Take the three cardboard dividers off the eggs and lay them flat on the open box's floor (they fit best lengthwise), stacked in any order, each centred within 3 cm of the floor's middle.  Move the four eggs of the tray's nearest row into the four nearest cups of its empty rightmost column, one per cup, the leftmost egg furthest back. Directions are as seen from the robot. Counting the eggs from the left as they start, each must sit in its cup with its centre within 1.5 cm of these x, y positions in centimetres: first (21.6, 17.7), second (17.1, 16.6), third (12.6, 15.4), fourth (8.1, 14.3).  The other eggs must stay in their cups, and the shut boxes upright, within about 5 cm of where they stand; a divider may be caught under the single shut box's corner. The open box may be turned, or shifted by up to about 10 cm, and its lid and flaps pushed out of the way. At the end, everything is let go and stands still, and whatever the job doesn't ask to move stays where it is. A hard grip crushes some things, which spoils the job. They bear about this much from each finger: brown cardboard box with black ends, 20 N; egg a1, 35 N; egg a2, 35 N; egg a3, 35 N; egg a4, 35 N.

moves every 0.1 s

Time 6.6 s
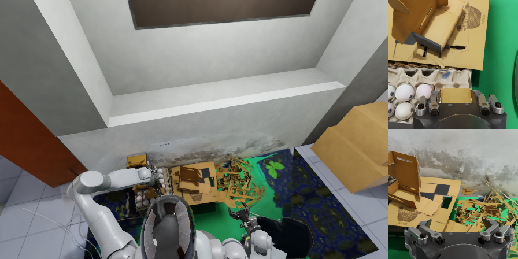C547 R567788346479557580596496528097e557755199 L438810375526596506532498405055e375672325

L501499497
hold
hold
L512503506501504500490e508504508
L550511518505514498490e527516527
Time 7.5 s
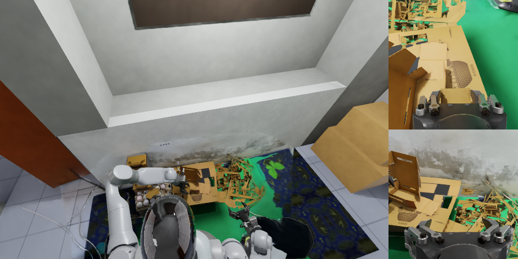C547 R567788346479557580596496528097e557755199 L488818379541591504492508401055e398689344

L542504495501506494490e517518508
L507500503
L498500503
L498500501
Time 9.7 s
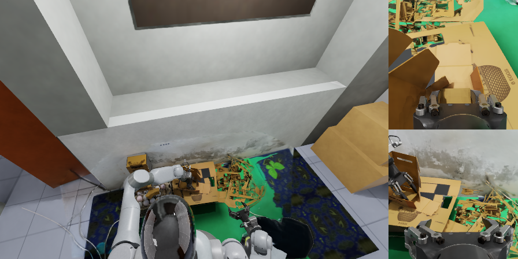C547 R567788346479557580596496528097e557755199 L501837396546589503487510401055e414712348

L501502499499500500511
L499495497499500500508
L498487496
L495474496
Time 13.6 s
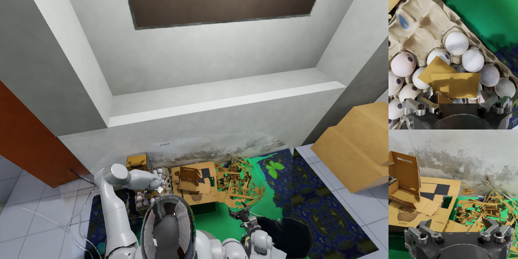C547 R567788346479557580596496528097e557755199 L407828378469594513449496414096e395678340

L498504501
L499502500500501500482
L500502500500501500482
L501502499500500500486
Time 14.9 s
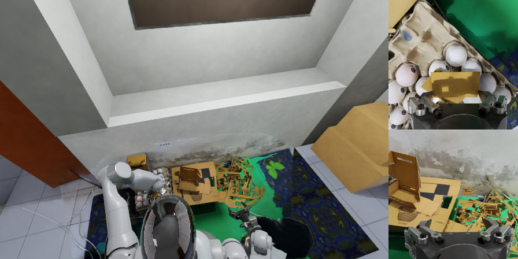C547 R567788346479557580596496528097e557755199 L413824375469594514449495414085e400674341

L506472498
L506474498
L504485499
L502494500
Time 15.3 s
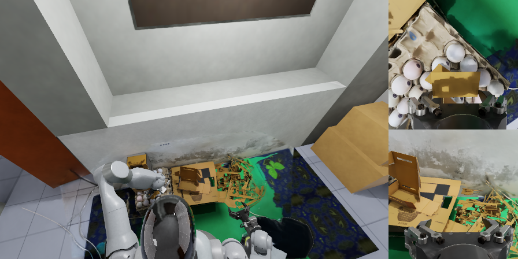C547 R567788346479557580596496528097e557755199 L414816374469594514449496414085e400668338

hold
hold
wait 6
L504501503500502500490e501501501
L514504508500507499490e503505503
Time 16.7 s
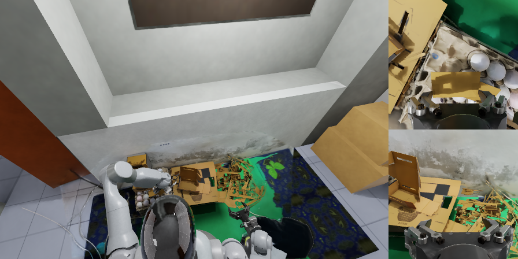C547 R567788346479557580596496528097e557755199 L430819383478595522427499432085e402673341

L567513524501529496490e512528512
L568512522502530497490e513529511
L567510519503529498490e513531510
L565508518503528499490e512532509
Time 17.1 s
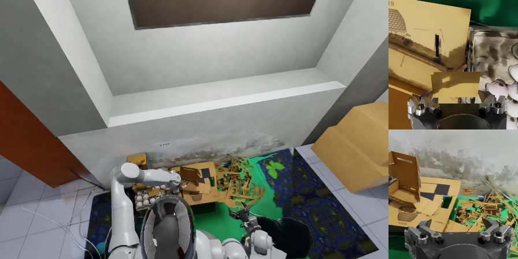C547 R567788346479557580596496528097e557755199 L459824394495595532403503474085e407686346

L559506515503526500490e512531507
L552504515505523501490e512528506
L543502513505519502490e510525504
L534502509504515502490e509522503
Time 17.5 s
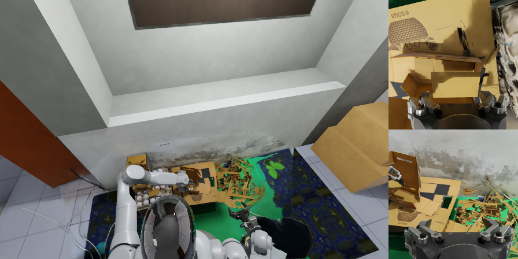C547 R567788346479557580596496528097e557755199 L476825400503592538400502504085e411696348

L525501508503510501490e506516502
L514502504501506501490e504510501
L506502501e502505500
L502501500
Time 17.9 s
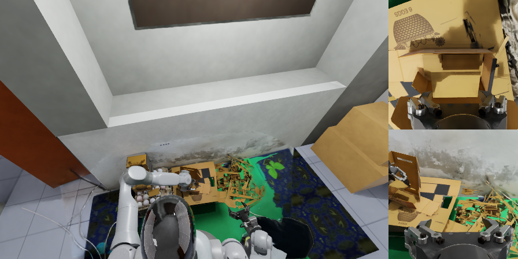C547 R567788346479557580596496528097e557755199 L483825403506591540401500514085e412700349

L501501499
L501502499
L501502499
L501502499
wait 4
L500509501
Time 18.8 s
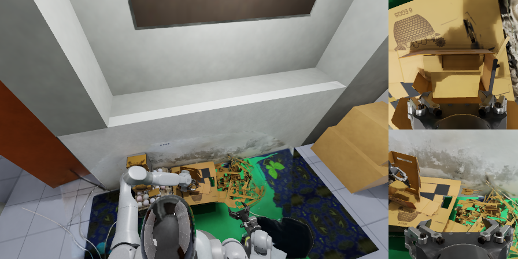C547 R567788346479557580596496528097e557755199 L483825403506591540401500514085e413701349

L501518501
L499529501
L499535502e504530499
L497527502e501526498
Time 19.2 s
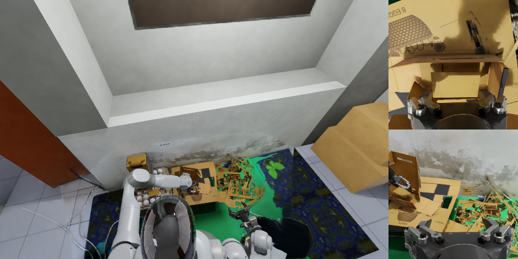C547 R567788346479557580596496528097e557755199 L483837403506592540401500515085e415709349

L498519500
L500514504
L500511502
L499505500
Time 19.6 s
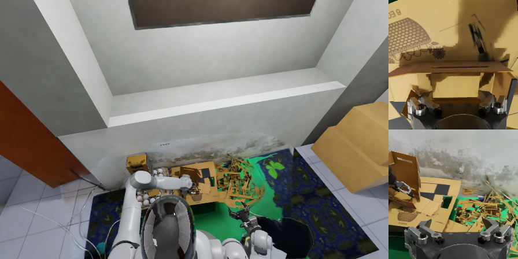C547 R567788346479557580596496528097e557755199 L483842403506592540401500514085e416714348

L499501502501499500514
L499501501501499500513
L499490500500500500510
L499478499
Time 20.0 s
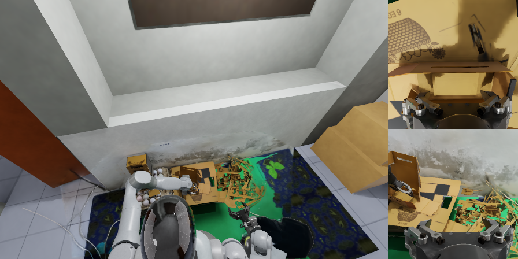C547 R567788346479557580596496528097e557755199 L483840403506592540401500514096e415712348

L498462498
L497453494
L490456477
L482463462e461477491
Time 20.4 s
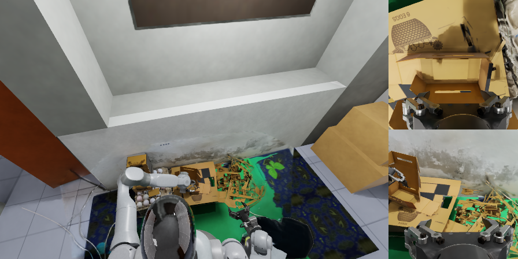C547 R567788346479557580596496528097e557755199 L481825400505591541401500513096e409702348

L477470452e459482489
L480471453
L486476465
L490483473
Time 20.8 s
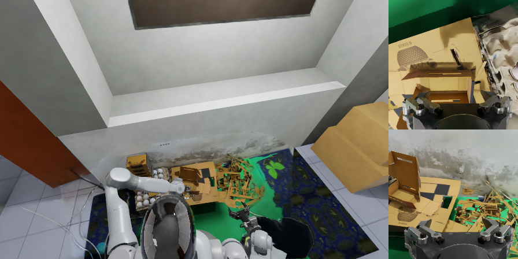C547 R567788346479557580596496528097e557755199 L472813382506591540401500514096e395695343

L493491487
L497497495
hold
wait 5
L479503506497496501500e490498495
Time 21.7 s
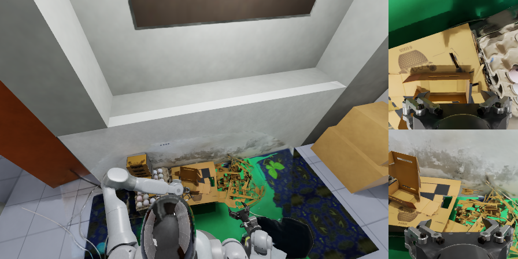C547 R567788346479557580596496528097e557755199 L470812380505592539401500514096e391693341

L430509513490486505500e469492484
L381512516483476506500e447488469
L364508509480470502500e438487457
L383503496481471497500e444490455
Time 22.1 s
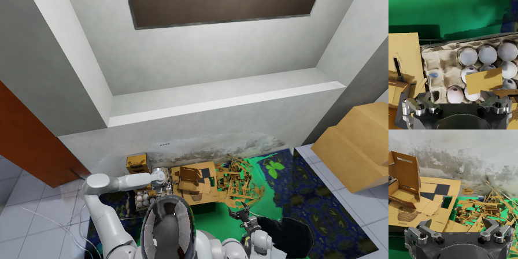C547 R567788346479557580596496528097e557755199 L427816379494599513402496481096e374689329

L427499493488481495500e464495468
L472499498496492497500e486498486
L496499501
L502500501
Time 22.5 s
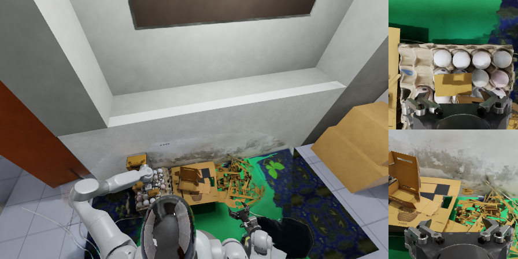C547 R567788346479557580596496528097e557755199 L414815378496600506405498470096e366689322

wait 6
L501511500499499500500
L500522501497497499500
L499528500497497499500
L497526502498498500500
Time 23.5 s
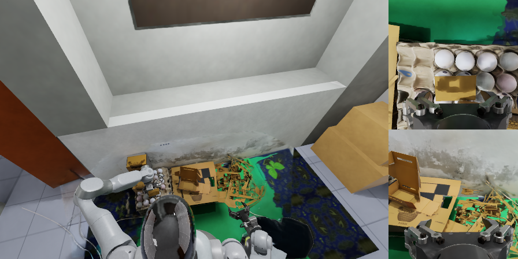C547 R567788346479557580596496528097e557755199 L415822378497600503406499467096e368692325

L498521501
L498517500
L498510500
L498505499
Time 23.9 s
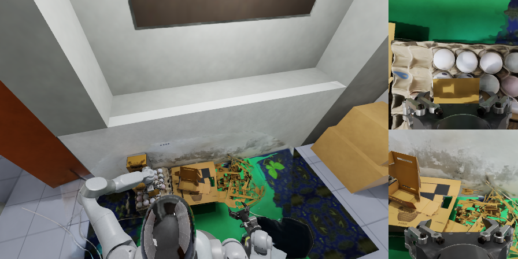C547 R567788346479557580596496528097e557755199 L415829379497600502406498467096e370695327

L499502500500500500482
L499502499500500500482
L499501499500500500486
L499501499500500500493
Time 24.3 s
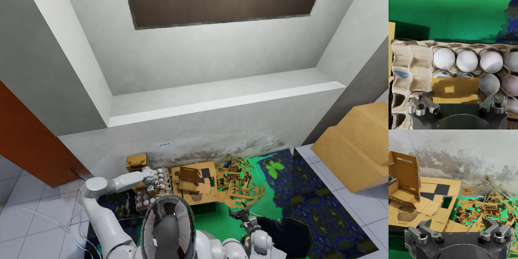C547 R567788346479557580596496528097e557755199 L415829379497600503406498467085e370695327

L499501499500500500493
L499501499500499500493
L500497495500499500490
L502494491
L504486488
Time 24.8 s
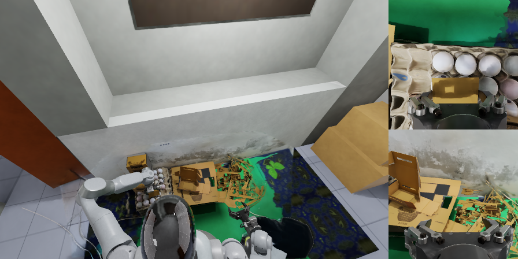C547 R567788346479557580596496528097e557755199 L415828376497600502406498466085e369694326

L505479490
L510468489
L515461485
L519468486
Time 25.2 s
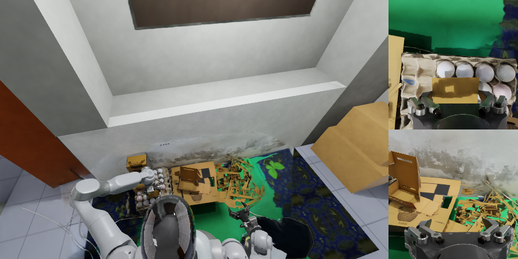C547 R567788346479557580596496528097e557755199 L418816371497600502406498466085e366689322

L518480487
L510491492
L505495498
L501497501
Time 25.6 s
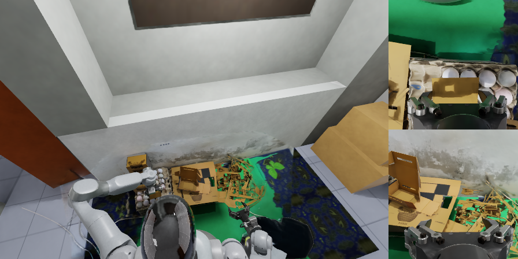C547 R567788346479557580596496528097e557755199 L422813368497600502406498466085e366687322

L501497501
L501497502
L501497502
L501498501
hold
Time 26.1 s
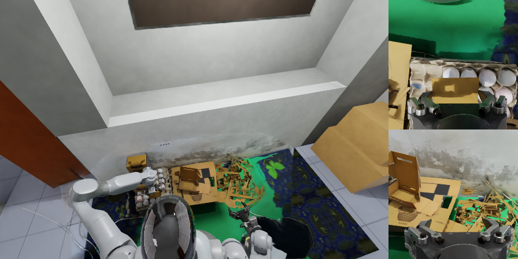C547 R567788346479557580596496528097e557755199 L422812369497600503406498466085e367687322

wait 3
L504501507501503501490e505502505
L518505525503508502490e519507519
L541512545506515503490e538517536
L567517556508520503490e555528546
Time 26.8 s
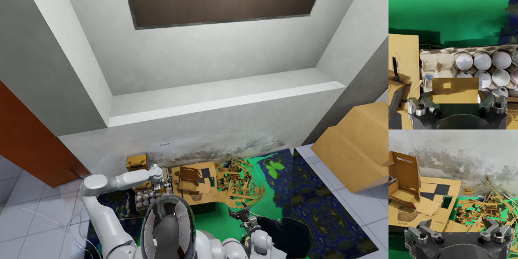C547 R567788346479557580596496528097e557755199 L429814379495600508403497477085e373690329

L590521553507521501490e567538546
L605523542506520498490e572544538
L606522527505517497490e569545527
L590518512503513497490e557538516
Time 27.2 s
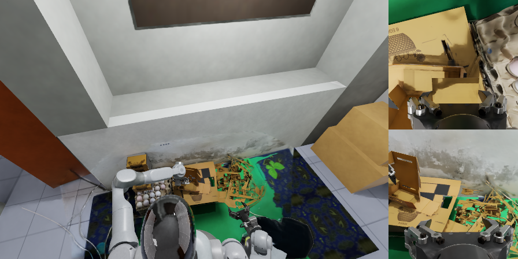C547 R567788346479557580596496528097e557755199 L468822397499598519400498507085e400706345

L558512503501508497490e537525507
L521506502e514510502
L502503503
L500502500
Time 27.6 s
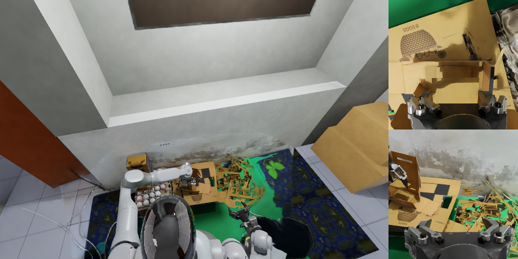C547 R567788346479557580596496528097e557755199 L482825399503598520401500513085e409712347

L501502499
L501502498
L501502498
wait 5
L500509500
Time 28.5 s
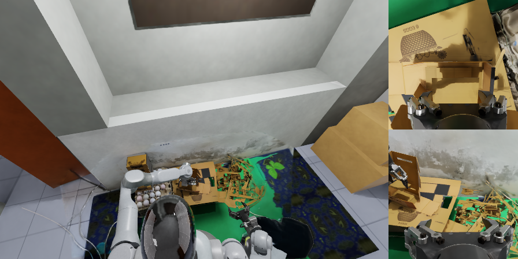C547 R567788346479557580596496528097e557755199 L483826398503598520401500514085e410713347

L500517500
L499529500
L499534502
L498525501e512505501
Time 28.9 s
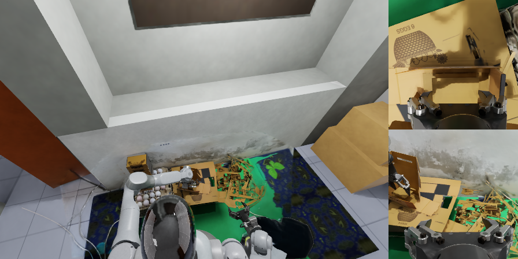C547 R567788346479557580596496528097e557755199 L483835398503598519401501515085e412718347

L497516502e511499502
L498512506
L498509505
L498505501
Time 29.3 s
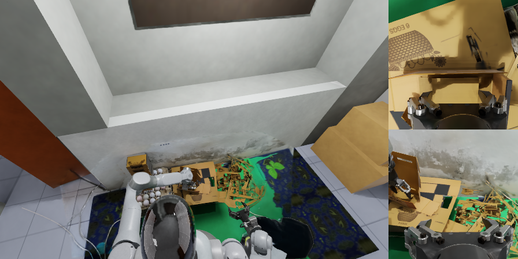C547 R567788346479557580596496528097e557755199 L483842398503598519401500514085e415719348

L499501502500499500514
L500500502500499500513e505494502
L500492501500499500510e503488503
L500482503
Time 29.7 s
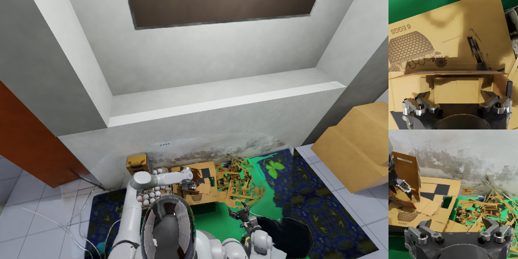C547 R567788346479557580596496528097e557755199 L483840398503598519401500513096e416716348

L499470502501500500460
L498464500501500500460
L497463492501500499465
L496467483500500499484
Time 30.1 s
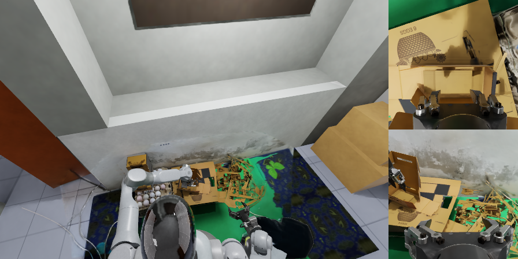C547 R567788346479557580596496528097e557755199 L481828396503598519401500513055e411708348

L495479480500500500495
L497486484
L498493490
L499496498
